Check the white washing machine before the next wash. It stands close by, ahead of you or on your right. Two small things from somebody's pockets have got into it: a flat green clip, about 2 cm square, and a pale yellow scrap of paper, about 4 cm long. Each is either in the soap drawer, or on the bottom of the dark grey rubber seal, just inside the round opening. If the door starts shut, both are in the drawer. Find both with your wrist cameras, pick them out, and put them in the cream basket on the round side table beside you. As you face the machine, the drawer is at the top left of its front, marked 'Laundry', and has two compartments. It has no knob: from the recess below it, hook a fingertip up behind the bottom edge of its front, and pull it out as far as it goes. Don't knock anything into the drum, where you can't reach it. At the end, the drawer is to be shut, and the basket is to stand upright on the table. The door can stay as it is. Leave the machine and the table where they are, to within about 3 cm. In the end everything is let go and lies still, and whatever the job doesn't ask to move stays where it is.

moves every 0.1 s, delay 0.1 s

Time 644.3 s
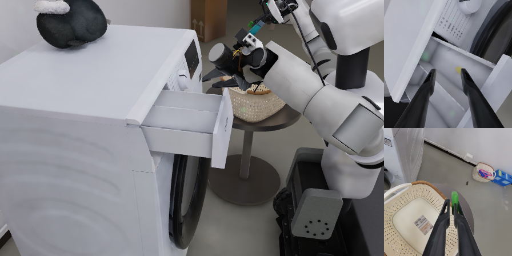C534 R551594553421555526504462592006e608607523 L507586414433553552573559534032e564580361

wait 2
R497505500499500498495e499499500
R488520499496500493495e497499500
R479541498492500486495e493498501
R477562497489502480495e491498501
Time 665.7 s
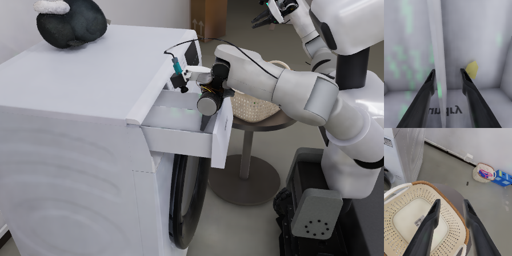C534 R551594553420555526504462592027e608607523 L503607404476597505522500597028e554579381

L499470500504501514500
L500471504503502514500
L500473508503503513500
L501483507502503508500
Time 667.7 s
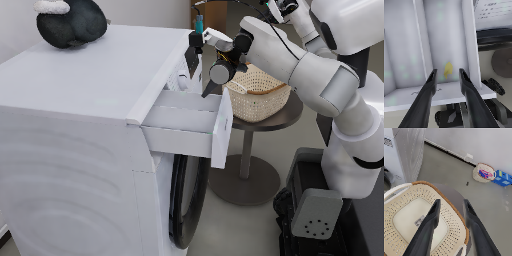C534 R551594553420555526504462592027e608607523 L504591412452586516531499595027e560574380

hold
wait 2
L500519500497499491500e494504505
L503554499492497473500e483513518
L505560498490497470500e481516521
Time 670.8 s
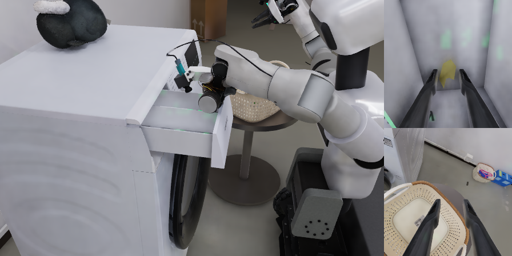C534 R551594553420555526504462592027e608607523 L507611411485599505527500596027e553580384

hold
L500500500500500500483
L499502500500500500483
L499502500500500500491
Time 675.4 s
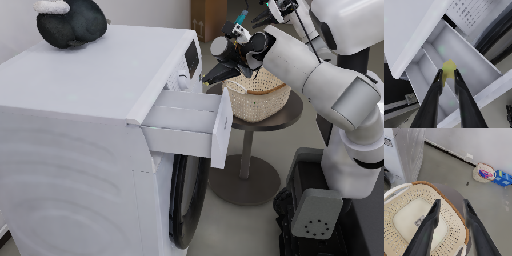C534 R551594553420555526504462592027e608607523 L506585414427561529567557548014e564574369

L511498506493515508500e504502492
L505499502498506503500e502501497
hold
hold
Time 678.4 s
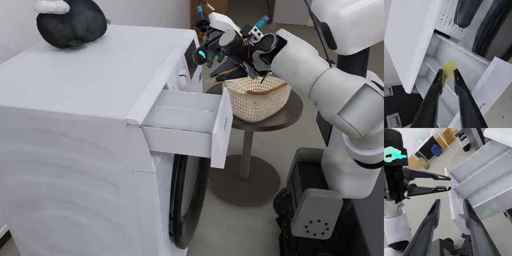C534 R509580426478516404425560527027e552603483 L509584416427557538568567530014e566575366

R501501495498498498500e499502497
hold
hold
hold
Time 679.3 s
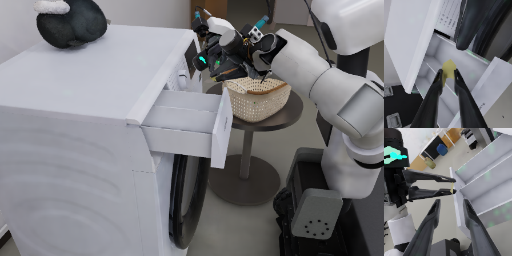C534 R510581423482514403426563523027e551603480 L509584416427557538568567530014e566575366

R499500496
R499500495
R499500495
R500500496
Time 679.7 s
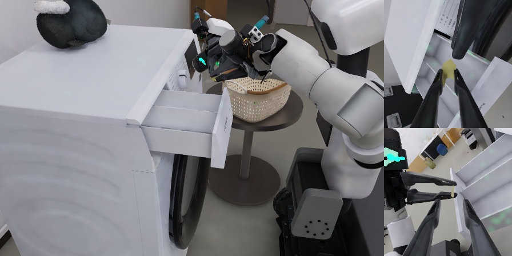C534 R509581421482514403426564523027e551603478 L509584416427557538568567530014e566575366

R500500496
R500500498
R499500498
R499500497
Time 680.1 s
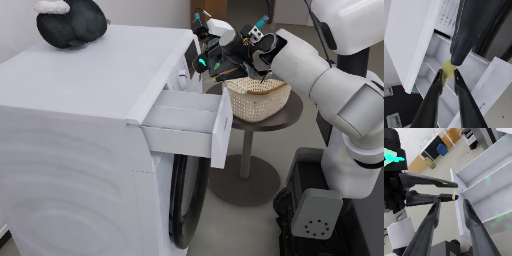C534 R510581419482514403426563523027e551603477 L509584416427557538568567530014e566575366

R499500496
R499499497
R499499497
R500500496
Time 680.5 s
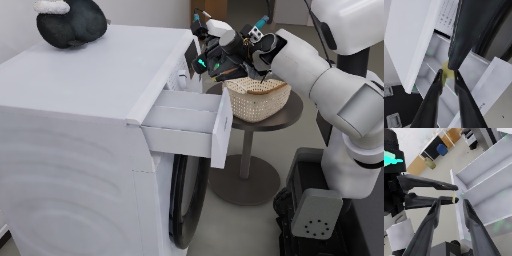C534 R509581418482514403426564523027e551602476 L509584416427557538568567530014e566575366

R500500497
R500500497
R499500497
R499500497
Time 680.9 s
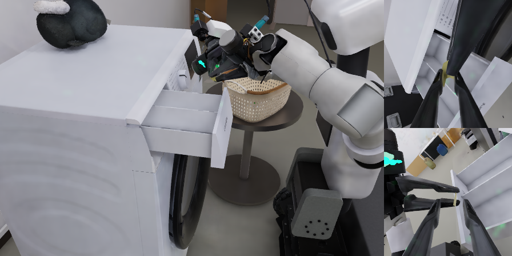C534 R509581417482514403426563523027e551602475 L509584416427557538568567530014e566575366

R499500499500501500472
R500500500500501500472
R500500500500500500486
hold
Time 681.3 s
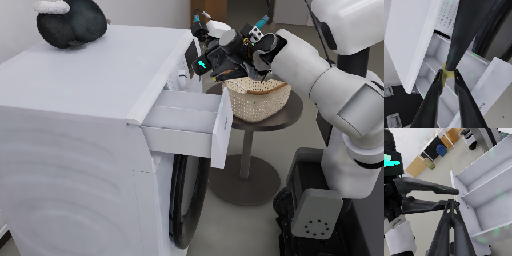C534 R509581416481514403426563523000e551602475 L510584416427557538568567530014e566575366

hold
hold
hold
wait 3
L499500500500499500514
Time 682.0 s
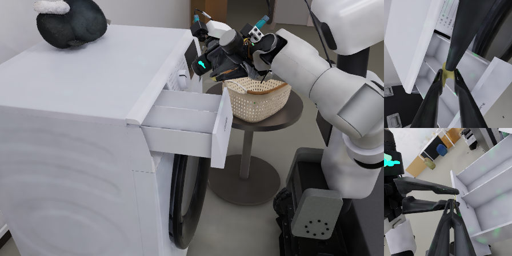C534 R509581416481514403426563523000e551602475 L510584416427557538568567530014e566575366

L499500500500500500514
L500500500500500500509
hold
hold
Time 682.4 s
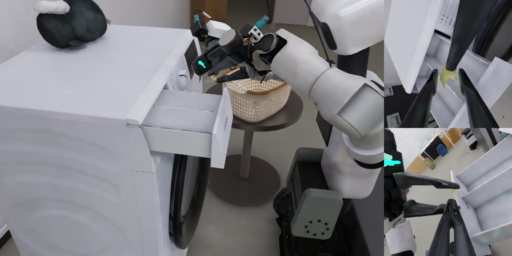C534 R509581416481514403426564523000e551602475 L509584416427557538568567530027e566575366

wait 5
R499500503501501501500e500499502
R496498510502503504500e501498506
R493496520504505507500e502496512
R491495530507507510500e503494518
R489493540509510512500e505492523
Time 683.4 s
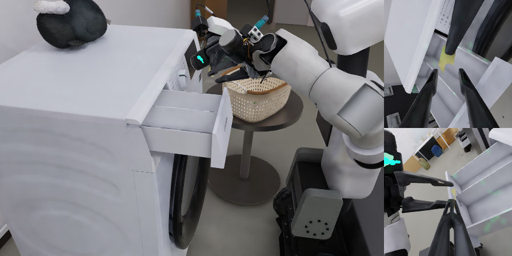C534 R507580422476517404423557530000e552601479 L509584416427557538568567530027e566575366

R488492549511512514500e508491528
R489491557513514515500e511490531
R492491564515516515500e515490534
R496491571517517514500e519491536
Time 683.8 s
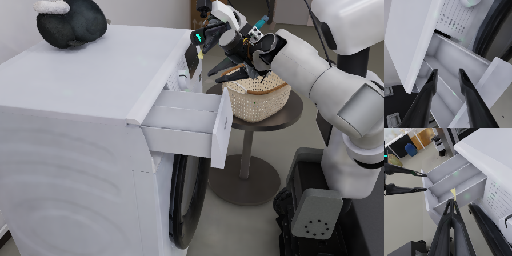C534 R503577443454526415422533552000e556597490 L509584416427557538568567530027e566575366

R501492578518519513500e524492536
R507493582518520512500e528494537
R513496585518521509500e532497535
R520499587518522507500e535499532
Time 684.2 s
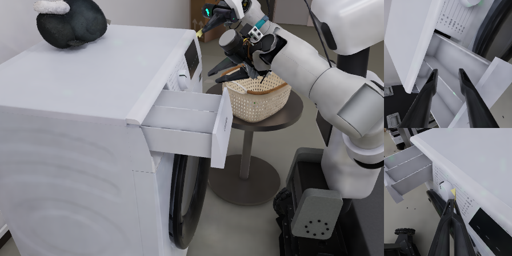C534 R504574477428535440437503577000e566595505 L509584416427557538568567530027e566575366

R527503587518523505500e539502530
R534507584516523502500e540505526
R539510579514522499500e540508521
R543514574512521498500e539511517
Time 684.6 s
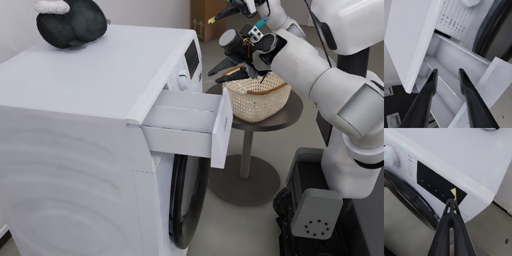C534 R516576512412542477465478591000e582596517 L509584416427557538568567530027e566575366

R546518567510520497500e538514513
R547521558508519495500e535515509
R545522549506517494500e532515506
R541522541505514494500e527514503
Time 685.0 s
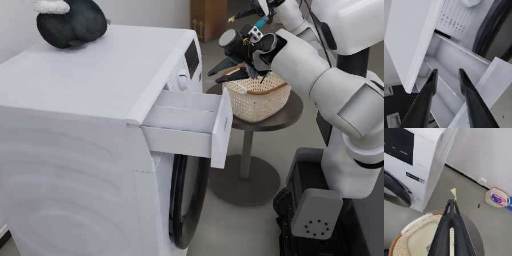C534 R535584539413549509490466594000e597601522 L509584416427557538568567530027e566575366

R536521532503512495500e523513501
R530518524502510496500e519512500
R522514517501507496500e513509500
R513508509500503498500e507505500
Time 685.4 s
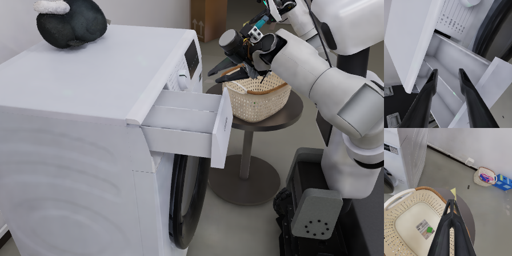C534 R549592552419554525503462593000e606606523 L509584416427557538568567530027e566575366

R505504504e503502500
R502502501
hold
hold
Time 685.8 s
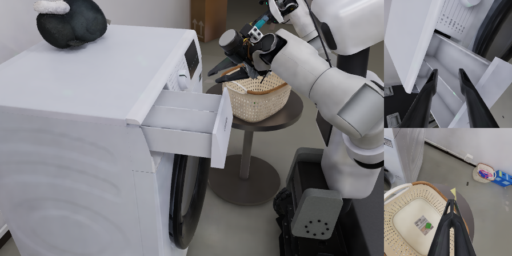C534 R551593553420555526504462592000e608607523 L509584416427557538568567530027e566575366

hold
R497506500499500498500e499500500
R489520499497500492500e497499500
R480540498495500485500e494498501
R477562497492500479500e491498501
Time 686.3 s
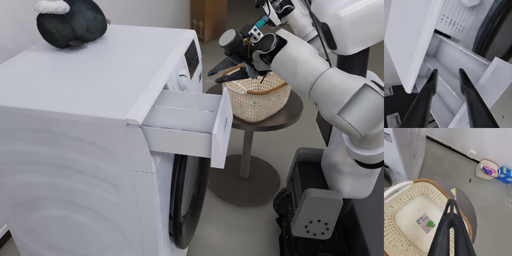C534 R548600553425561524501465594000e607607523 L509584416427557538568567530027e566575366

R483580497491501474500e490499501
R495592497491503471500e489501501
R510597498492505469500e488503501
R525595498493505469500e489504501
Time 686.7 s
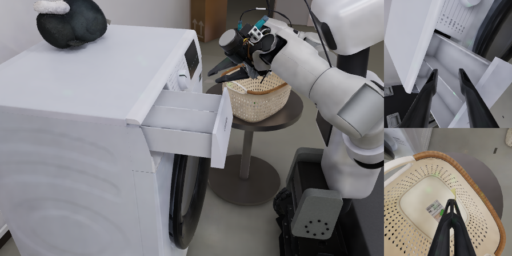C534 R543634552454587516493478597000e603607523 L509584416427557538568567530027e566575366

R537585498495505472500e491506500
R542569498498505476500e494507500
R538549499499504481500e496506500
R524528499499502488500e497504500
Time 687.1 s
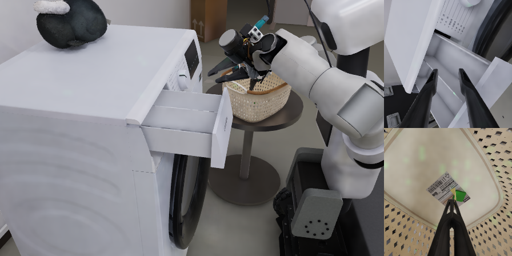C534 R557666551490599512494487599000e600609524 L509584416427557538568567530027e566575366

R510511500500501495500e499502500
R502502500
hold
hold
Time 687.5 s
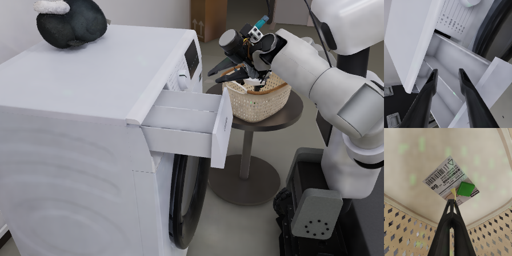C534 R562671551497599512494488599000e599610524 L509584416427557538568567530027e566575366

hold
R500500500500500500536
R500500500500500500536
R500500500500500500525
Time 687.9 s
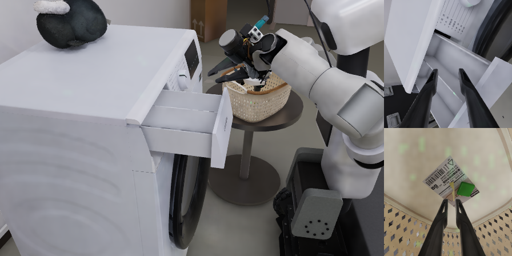C534 R562671551497599512494488599020e599610524 L509584416427557538568567530027e566575366

R500500500500500500506
hold
hold
hold
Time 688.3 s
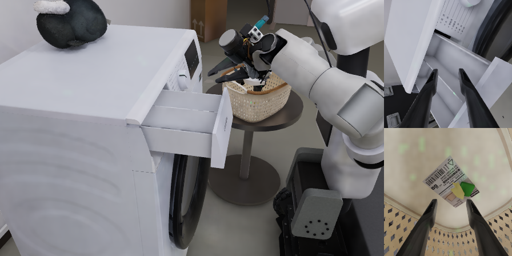C534 R562671551497599512494488599035e599610524 L509584416427557538568567530027e566575366

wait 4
R492492500500499504500e501499500
R472467501501497513500e503496500
R454436501502495524500e506493500
R452412502503494531500e508492500
R465403502506494531500e509494499
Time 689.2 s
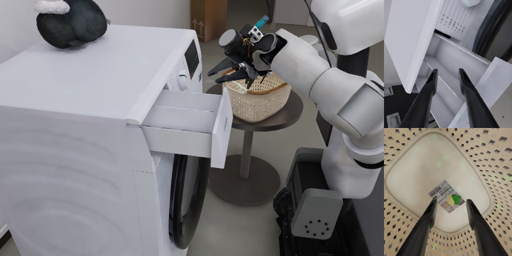C534 R549652552474596513493484598035e601608524 L509584416427557538568567530027e566575366

R482413502507495527500e509496499
R495443501505497519500e507498499
R500477501502499508500e503499500
R500495500
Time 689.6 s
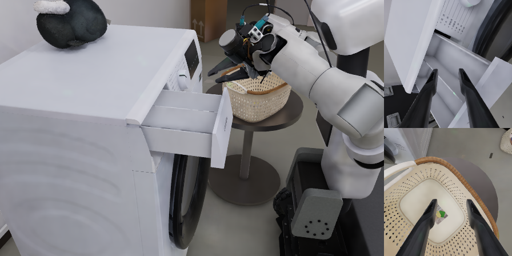C534 R542623552444581518494475597035e604607523 L509584416427557538568567530027e566575366

hold
hold
hold
L501502499502501498500e500502497
L505507497509502495500e500508488
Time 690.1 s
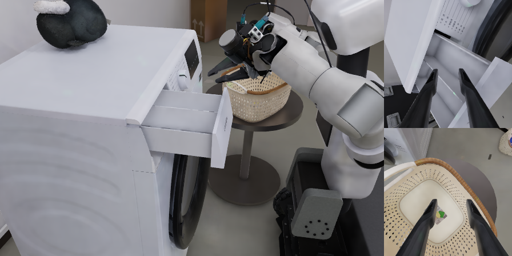C534 R542622552444581518494474596035e604607523 L509584415427557538568567530027e566576365

L509512493518503492500e502517478
L513514489524503490500e505524471
L517514486527502489500e509529468
L520512484528501489500e513532469
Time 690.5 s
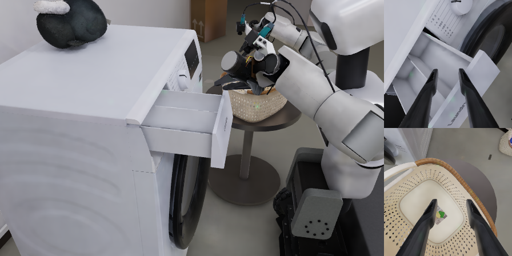C534 R542622552444581518494474596035e604607523 L514588412436551557576547544027e568583356

L520510483527500490500e517532472
L518508484524498492500e518529478
L514506487518497494500e516523484
L508504491510498497500e511513491
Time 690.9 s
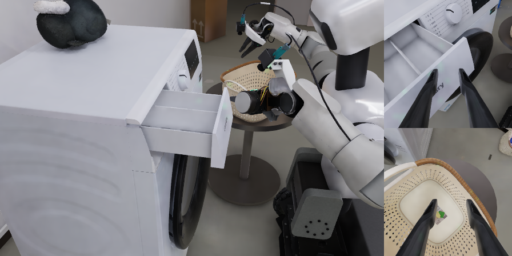C534 R542622552444581518494474596035e604607523 L522592406441535572580518557027e574595345

L503502496504499499500e505505497
hold
hold
hold
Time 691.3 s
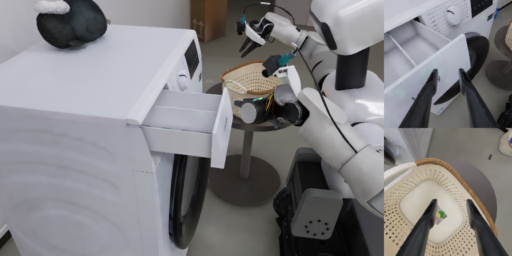C534 R542622552444581518494474596035e604607523 L524592404440532574580513559027e577598343

hold
L500506499500500500473
L500512498500500500473
L499515497500500499486
L499514497
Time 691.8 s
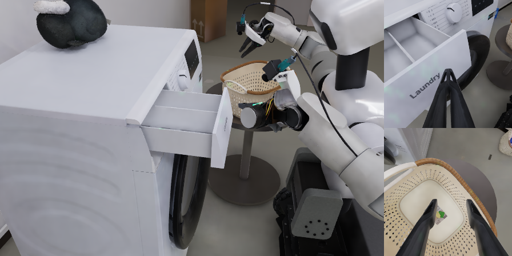C534 R542622552444581518494474596035e604607523 L524595404440531574580513559000e577599343

L499514497
L499515497
L498515497
L496514497
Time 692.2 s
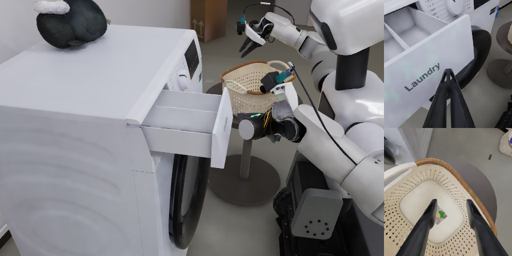C534 R542622552444581518494474596035e604607523 L523601402440531574580513559000e578601342

L492511499501499500500
L489509500502496501500
L492506501
L492503502501498500500
